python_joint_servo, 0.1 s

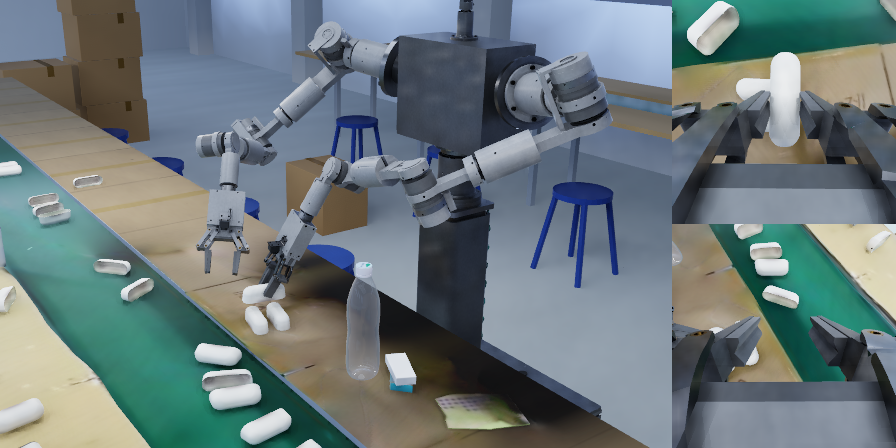R joints 129 -65 -108 -83 53 73 -26, 555 -171 149, 38 50 -77, 86 -51 9, 55. L joints 21 112 3 -51 -41 65 -93, 449 -133 89, 44 -20 -88, -21 -97 11, 30. Camera 1328 1478 926, -53 -78 -34, -83 56 0
right.servo_j([2.260, -1.129, -1.879, -1.457, 0.931, 1.269, -0.448])
right.gripper.move(0.055)
left.servo_j([0.375, 1.954, 0.047, -0.893, -0.714, 1.141, -1.623])
left.gripper.move(0.030)

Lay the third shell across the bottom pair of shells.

right.servo_j([2.257, -1.232, -1.828, -1.477, 0.717, 1.348, -0.045])
right.gripper.move(0.056)
left.servo_j([0.369, 1.951, 0.088, -0.887, -0.741, 1.113, -1.639])
left.gripper.move(0.025)
